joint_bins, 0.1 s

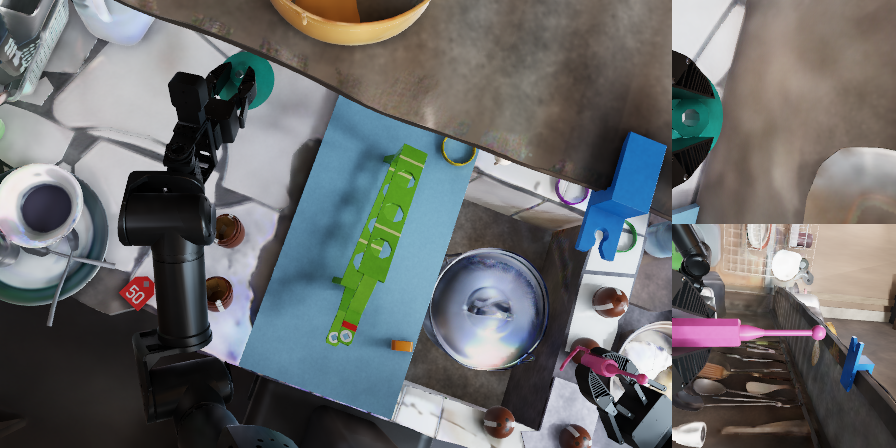R joints 31 -23 -23 -143 -47 8 59, 293 -145 580, 36 88 30, 92 -40 6, 22. L joints -12 22 26 -100 24 54 -16, 581 476 329, 90 -3 -44, 8 -97 23, 33. Camera 217 299 1380, 16 -7 -98, 33 -94 12

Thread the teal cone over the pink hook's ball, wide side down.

128 128 128 128 128 128 128 0 132 125 132 109 145 138 117 0
